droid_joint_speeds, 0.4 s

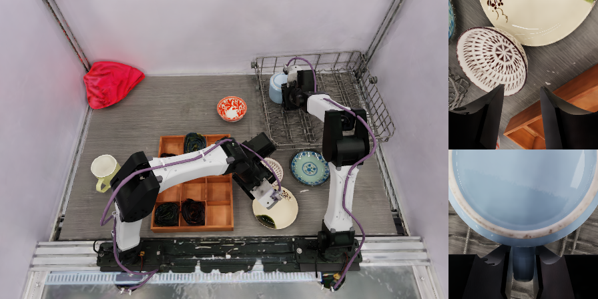R joints 3 129 92 -7 -9 -8, 564 -242 39, 69 21 -69, 28 -96 -1, 16. L joints -62 111 87 -46 12 82, 212 -86 98, -2 -40 -92, -58 75 -31, 40. Camera -170 -5 965, 49 1 -87, -1 -100 -2

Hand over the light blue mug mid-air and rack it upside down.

[0.01, 0.00, 0.00, 0.00, 0.00, 0.00, 1.00, 0.00, 0.00, -0.01, 0.01, 0.00, 0.00, 0.52]
